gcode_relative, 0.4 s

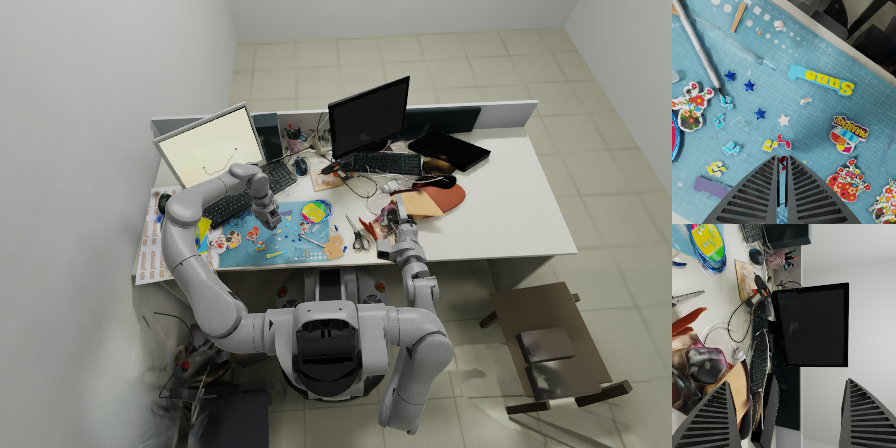R 439 -240 286, 94 2 -33, 33 2 94, 119. L 541 230 40, 0 0 -100, -56 83 0, 7. Camera -189 -26 1308, 50 -1 -87, -4 -100 -2

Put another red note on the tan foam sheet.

T1 G91 G1 X0.0 Y0.0 Z0.0 A0.0 B0.0 C0.0 S119.0
T2 G91 G1 X-10.6 Y-27.5 Z6.6 A0.0 B0.1 C3.4 S5.4
